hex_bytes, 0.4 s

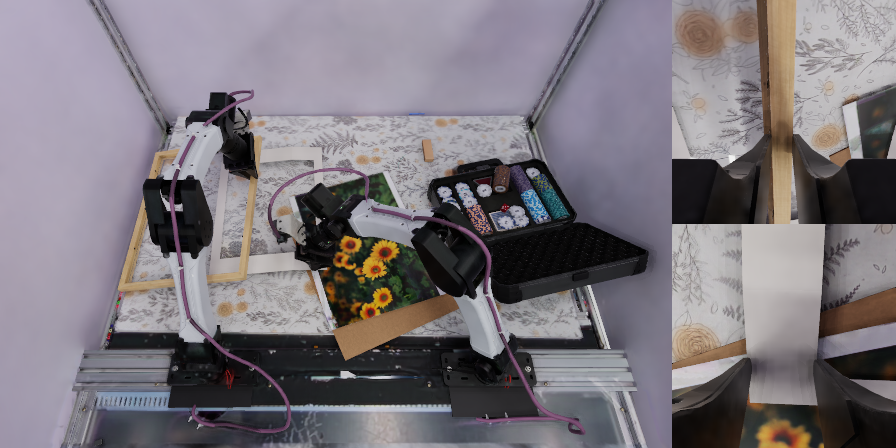R -81 930 443, -58 81 -7, -7 4 100, 48. L -245 863 666, 19 92 35, 98 -20 0, 16. Camera 954, -2 86 50, 100 2 0

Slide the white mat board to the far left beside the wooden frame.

9609259437CC89484780D800800800800800800FFF
